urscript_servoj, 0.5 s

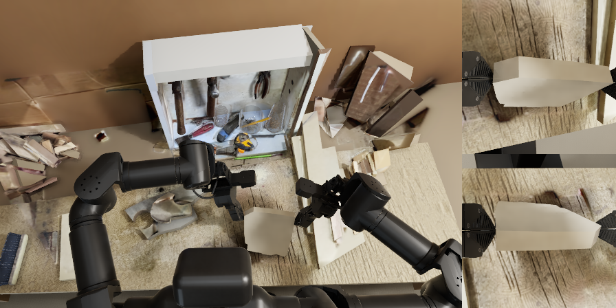R joints 58 -88 -56 -133 -37 49 70, 304 -281 122, -15 38 -91, 97 -14 -21, 0. L joints -100 20 -98 -101 75 62 -35, 330 -80 117, -25 -32 -91, -97 10 23, 0. Camera -30 -35 1223, 48 -2 -88, -2 -100 1
servoj([1.0075, -1.5355, -0.9735, -2.3237, -0.6491, 0.8564, 1.2240]) # right
rq_move(255) # right
servoj([-1.7424, 0.3457, -1.7027, -1.7552, 1.3151, 1.0866, -0.6119]) # left
rq_move(255) # left

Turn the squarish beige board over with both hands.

servoj([1.0325, -1.5132, -0.9429, -2.3344, -0.5930, 0.7591, 1.1021]) # right
servoj([-1.7237, 0.3535, -1.7124, -1.7884, 1.2462, 1.0298, -0.5158]) # left
